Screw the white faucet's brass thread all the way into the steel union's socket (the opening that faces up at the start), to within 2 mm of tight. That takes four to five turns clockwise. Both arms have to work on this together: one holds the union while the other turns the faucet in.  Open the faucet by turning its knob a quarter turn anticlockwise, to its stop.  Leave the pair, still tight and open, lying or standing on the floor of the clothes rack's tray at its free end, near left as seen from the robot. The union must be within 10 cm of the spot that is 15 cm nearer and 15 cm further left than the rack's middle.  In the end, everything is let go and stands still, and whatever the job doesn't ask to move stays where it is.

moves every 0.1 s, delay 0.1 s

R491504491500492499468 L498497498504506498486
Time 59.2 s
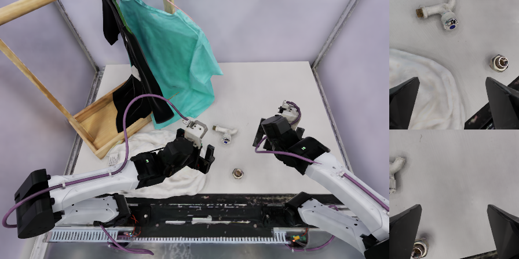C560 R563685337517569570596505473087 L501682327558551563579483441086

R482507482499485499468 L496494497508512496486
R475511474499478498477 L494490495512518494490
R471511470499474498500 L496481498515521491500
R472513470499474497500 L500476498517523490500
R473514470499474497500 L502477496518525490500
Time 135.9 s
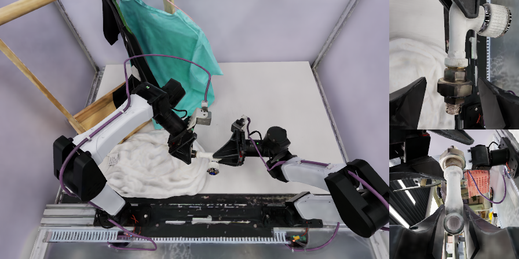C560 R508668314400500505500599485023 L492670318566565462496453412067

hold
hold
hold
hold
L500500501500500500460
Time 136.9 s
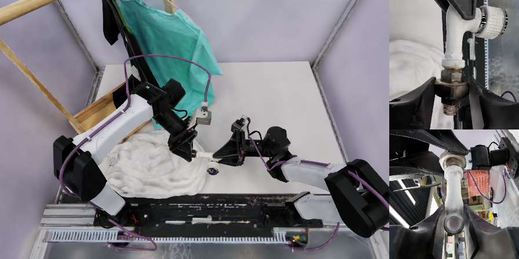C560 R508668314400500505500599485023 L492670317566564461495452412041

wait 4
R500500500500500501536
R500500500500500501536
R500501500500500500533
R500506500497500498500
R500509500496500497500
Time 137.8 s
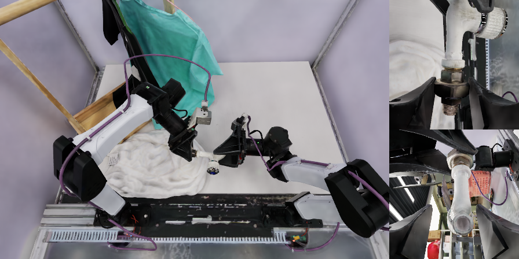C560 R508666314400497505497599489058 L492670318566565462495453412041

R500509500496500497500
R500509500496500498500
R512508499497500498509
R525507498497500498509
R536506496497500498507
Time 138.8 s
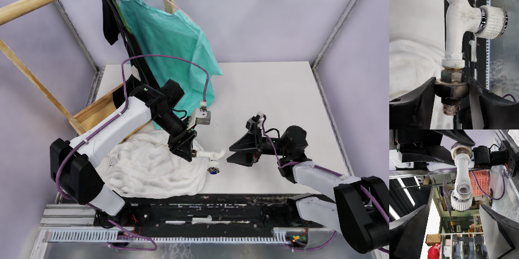C560 R520666316400498507497599488067 L491670317569565467502453412041

R501509493497497499500 L497507515496470499490
R501508495497498499500 L498509519496468499490
R498509503501502497500 L499509520496468499490
R494507512505506494500 L499508521497467499490
R492506520509510492500 L500507522497467498490
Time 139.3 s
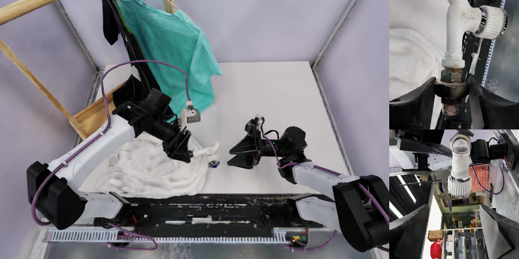C560 R520668314400501505500599486067 L489672318576564489530450419041

R489503526513512491500 L499506523498467498490
R488501529515514490500 L499507525498467498490
R488503531515515490500 L499507525498466498490
R489503531515515489500 L499506526499466497490
R490502532516515489500 L499506525500466497490
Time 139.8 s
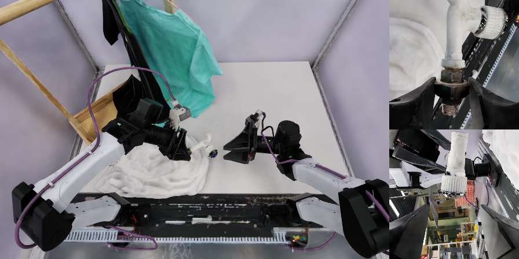C560 R517671322402510518509600497067 L486675321575565513556448436041

R490500531516514490500 L500504525501468497490
R491499528515513491500 L501503523501471497490
R493499525513511492500 L502502523501475497490
R495498520510509494500 L502501521502480497490
R496496519509508495500 L502501520503483497490
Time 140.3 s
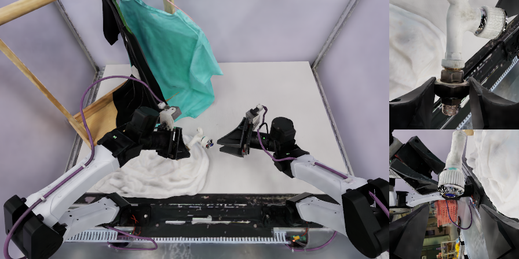C560 R514673329406516531520598508067 L485677324568566532572447456041

R495495517508507496500 L502501518503484497490
R494494517509506496500 L502500517503485497490
R494493518509506496500 L502500517503484497490
R494493518510506496500 L502500518504484497490
R495492515508506497500 L503500517504487497490
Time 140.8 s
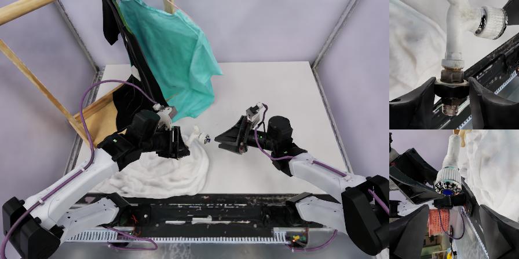C560 R513674333409519537525596511067 L484678325563566540577447466041

R496492512507504498500 L503498516504490497490
R497491509506503499500 L504497516505492497490
R498490508506502499500 L504497515505494497490
R498490508505502499500 L505497514505495497490
R497489507505502500500 L505497513505496497490
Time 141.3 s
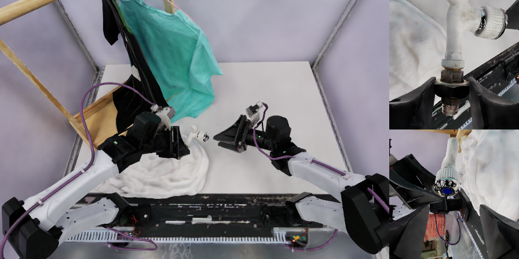C560 R512675334410521540527595513067 L484678326561567543579447471041

R498490506505501500500 L505497512505496497490
R498494503503501500500 L504496510504497497490
R500496502 L504496507503499498490
R500498501 L503497505
L502499503
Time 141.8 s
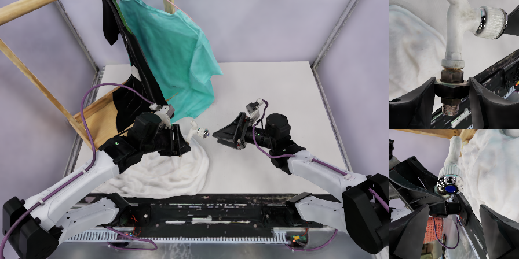C560 R512673336411519542528595516067 L485677329561563548579446471041

L500500501
hold
hold
hold
hold
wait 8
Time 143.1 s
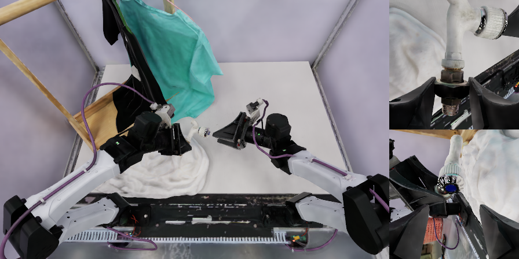C560 R512673336411519542528595516067 L485678329561563548579446471041

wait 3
L501498501
hold
R490500503500500499500 L501498501
R481501505499499498500
R476501508
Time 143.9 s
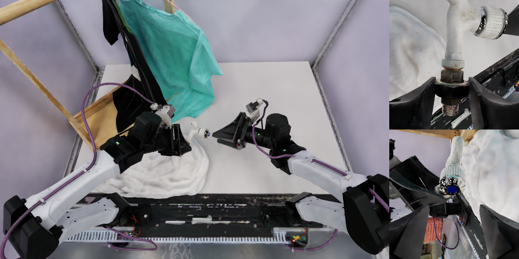C560 R510672335411519541528595517067 L485678329561564547579446471041

R482504509
R488506510498502498500
R489505510
R488503510
R488504510
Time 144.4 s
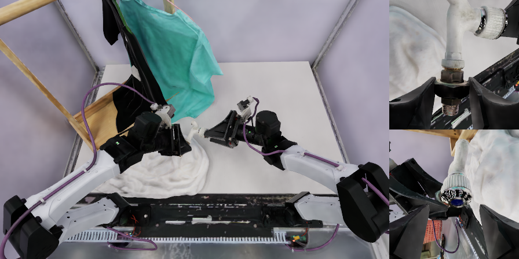C560 R504673337411522539530594516067 L485678329561564547579446471041

R489503509
R489501509
R489500509
R490500509
R493500507
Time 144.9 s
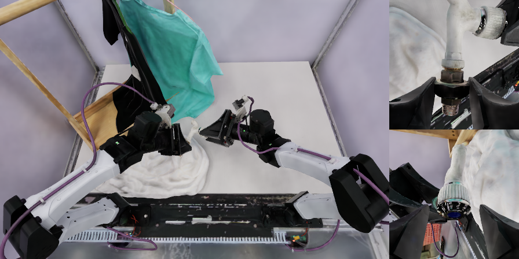C560 R501674339411522540531594516067 L485677329561563547579446470041

R496500506
R497500505
R497500504
R497500504
R498500503
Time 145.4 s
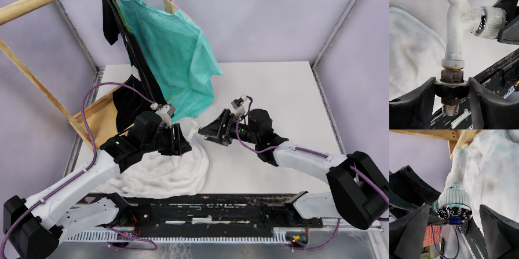C560 R500674340411522540530594516067 L485678329561563547579446470041

R499499502
R499499501
hold
hold
hold
